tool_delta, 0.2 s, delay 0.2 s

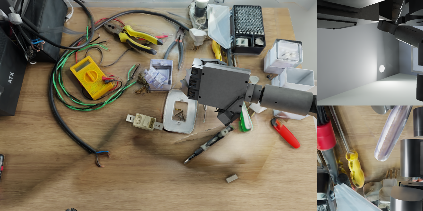R 131 572 269, 18 82 55, 78 22 -58, 9, tips -59 -77 127, -63 -101 126, -32 -94 96, -5 -90 64. L -111 476 -104, 34 -89 30, 90 23 -37, 43, tips -58 84 127, -63 132 123, -41 158 128, -11 105 32. Camera 619, -2 94 33, 100 2 0

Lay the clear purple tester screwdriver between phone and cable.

R497500493498492506496t500500500i500500500m500500500r500500500 L489511508492501503501t500500500m500500500r500500500
